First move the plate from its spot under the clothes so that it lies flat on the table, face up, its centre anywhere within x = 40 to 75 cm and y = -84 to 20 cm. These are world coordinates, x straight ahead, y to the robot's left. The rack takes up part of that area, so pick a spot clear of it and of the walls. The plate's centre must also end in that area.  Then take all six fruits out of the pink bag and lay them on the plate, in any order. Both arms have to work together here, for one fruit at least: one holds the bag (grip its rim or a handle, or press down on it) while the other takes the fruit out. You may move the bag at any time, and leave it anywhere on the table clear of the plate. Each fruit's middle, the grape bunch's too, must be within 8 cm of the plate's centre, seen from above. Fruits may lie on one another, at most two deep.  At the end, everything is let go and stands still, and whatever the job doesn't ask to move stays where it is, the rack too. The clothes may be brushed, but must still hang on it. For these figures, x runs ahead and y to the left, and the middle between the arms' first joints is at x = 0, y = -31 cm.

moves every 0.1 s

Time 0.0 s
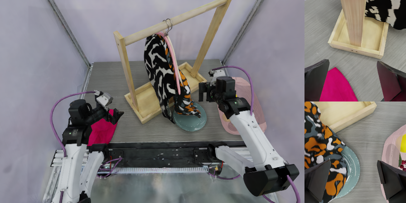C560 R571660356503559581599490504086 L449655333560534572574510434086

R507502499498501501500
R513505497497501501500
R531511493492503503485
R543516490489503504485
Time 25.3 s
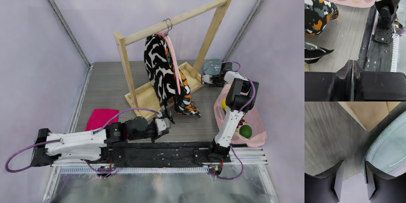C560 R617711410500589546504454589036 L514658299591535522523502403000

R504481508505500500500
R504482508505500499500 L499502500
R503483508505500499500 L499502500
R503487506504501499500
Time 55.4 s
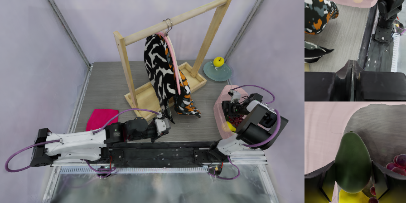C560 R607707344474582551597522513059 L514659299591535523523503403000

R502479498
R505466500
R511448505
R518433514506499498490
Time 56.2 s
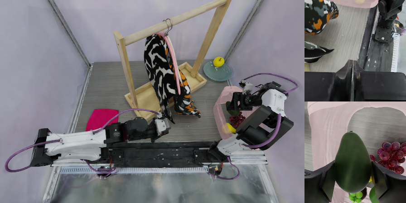C560 R613683343473585544596526510059 L514659299591535523523503403000

R506421518509500498490
R502422525510502499490
R497438544512505499490
R493451563515507499490
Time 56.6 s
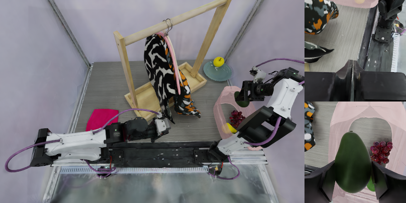C560 R616665347476584548597522509059 L514659299591535523523503403000

R489468580517509498490
R493476592519511497490
R501476600522513495490
R505473606525514493490
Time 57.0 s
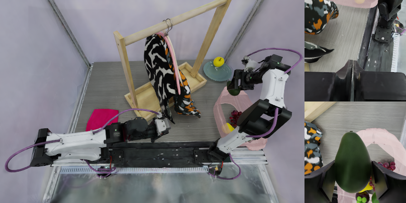C560 R610665369479582553597522504059 L514659299591535523523503403000

R506470608527514492490
R505467609528514492490
R504469608529514493490
R504472607529513493490
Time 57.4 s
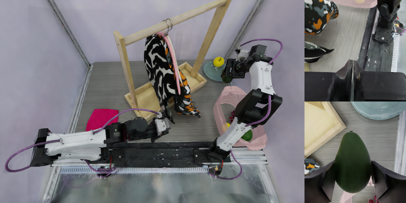C560 R610669394490578562599516496059 L514659299591535523523503403000

R503480601527512494490
R502484597526510495490
R502488592526508495490
R501491588525507496490
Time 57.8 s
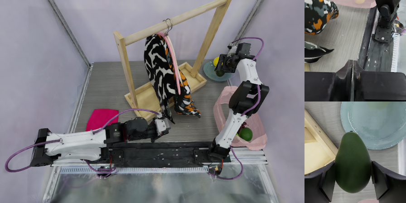C560 R610680415498574567598513489059 L514659299591535523523503403000

R500492586525506496490
R499491586526506496490
R499491580525505496490
R499490573524504497490
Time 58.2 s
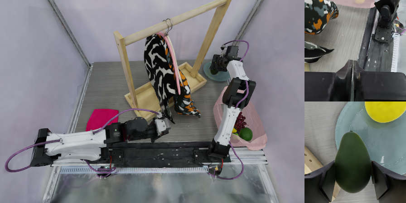C560 R610693431503571570598511485059 L514659299591535523523503403000

R502490564522502497490
R504490557521501498490
R503486547520500498490
R501483540520500499490
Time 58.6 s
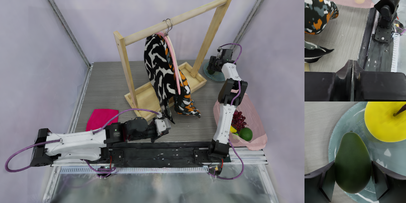C560 R612704442505567574598511483059 L514659299591535523523503403000

R499483532518500499490
R498488528516499499490
R497489524514499499490
R496491521512499500490
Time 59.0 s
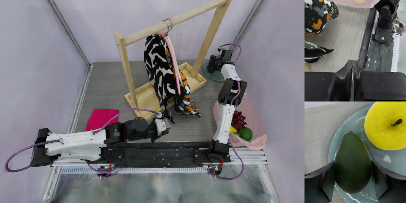C560 R613704445506563578598510483059 L514659299591535523523503403000

R496491518510499500490
R495491516509499500490
R495491516508499500490
R495491515508499500490
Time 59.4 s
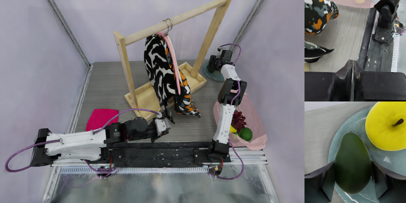C560 R613704445507561579598510483059 L514659299591535523523503403000

R495491515508499500490
R495491515508499500490
R495491514508499500490
R495492512506499500490
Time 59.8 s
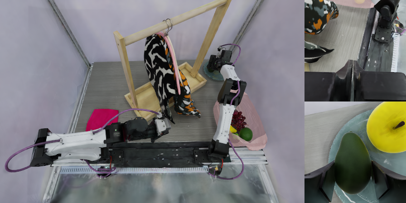C560 R613704447507559581598511484059 L514659299591535523523503403000

R495492509505499501490
R496492506503499501490
R497493504
R498493502
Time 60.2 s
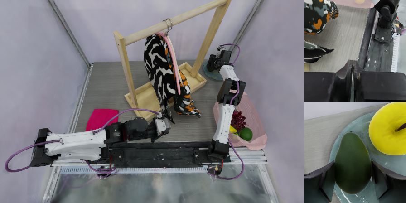C560 R612703449507557582598511484059 L514659299591535523523503403000

R498494501
R498493501
R498494501
R498494501
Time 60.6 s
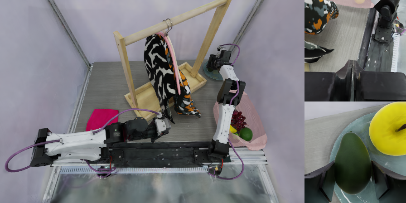C560 R612703449507557582598511484059 L514659299591535523523503403000

R499494501
R500494500
R501494500
R502495500
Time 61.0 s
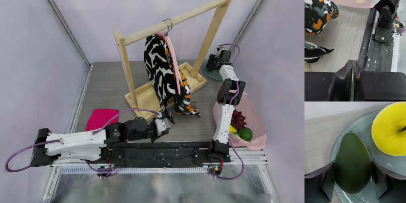C560 R611703449506557582598512485059 L514659299591535523523503403000

R502495500
R502495500
R502495500
R502495500
R502495500
R502495500501500499514
R502496500501500499510
R502496500501500499509
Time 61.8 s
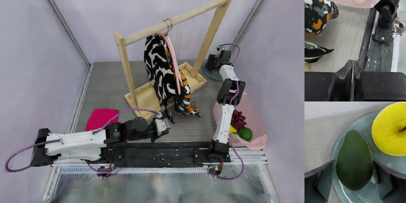C560 R611703449506557582598512485069 L514659299591535523523503403000

R502496500
R502496500
R502496500
R501490500
R501484499502500499500
R501468498504500499500
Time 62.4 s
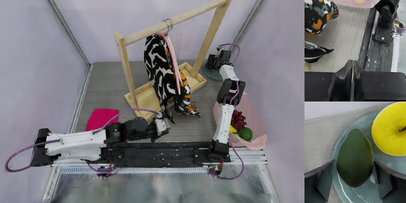C560 R611703449506557582598512485069 L514659299591535523523503403000

R501452496505500499500
R501436489506502499500
R501428482506504500500
R502436462499513504500
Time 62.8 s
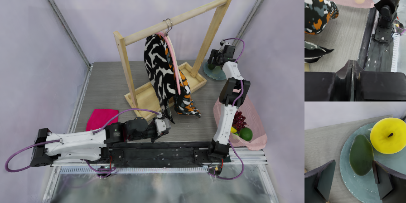C560 R610686446506552585598512485069 L514659299591535523523503403000

R504445447493522508500
R506460434487529512506
R506470427484533514506
R506479423482534515507
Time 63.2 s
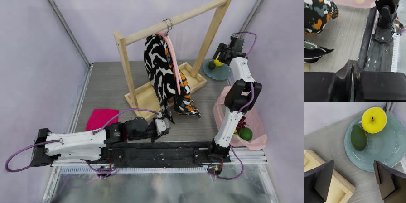C560 R611667429519558579591520463074 L514659299591535523523503403000

R505484420480535515500
R505491416479535515505
R505496412478536515500
R505504408478538515500
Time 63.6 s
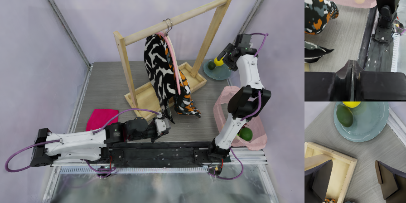C560 R610659408531571563573525436079 L514659299591535523523503403000

R506510405478539515500
R507519404479540515500
R508523404479540514500
R508524405480540514500
